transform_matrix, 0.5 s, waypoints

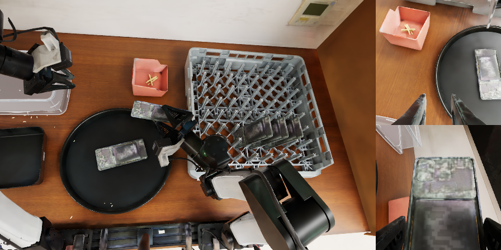R 319 -37 178, 70 71 0, 20 -20 96, 73. L 384 205 240, 19 -64 -75, -97 -25 -3, 25. Camera 48 -12 760, 39 -15 -91, -3 -99 15
right matrix: -0.682 0.196 0.704 0.319 0.676 -0.199 0.710 -0.037 0.280 0.960 0.003 0.178; gripper: 0.073
left matrix: 0.168 -0.968 0.189 0.384 -0.726 -0.251 -0.640 0.205 0.666 -0.030 -0.745 0.240; gripper: 0.025

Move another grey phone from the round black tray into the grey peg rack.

right matrix: -0.492 -0.219 0.843 0.328 0.759 0.366 0.538 -0.052 -0.427 0.904 -0.014 0.188; gripper: 0.054
left matrix: 0.168 -0.968 0.189 0.384 -0.727 -0.251 -0.639 0.205 0.666 -0.030 -0.745 0.240
